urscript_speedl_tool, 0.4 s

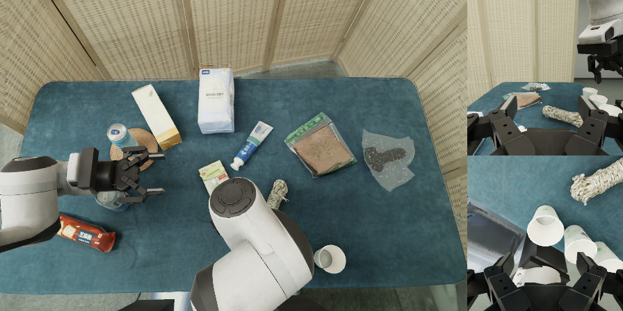R 73 699 -10, 21 94 -27, 79 0 62, 80. L -168 657 185, 100 0 6, 6 -1 -100, 76. Camera 876, 1 94 33, 100 -2 0

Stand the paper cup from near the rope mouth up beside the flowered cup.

halt
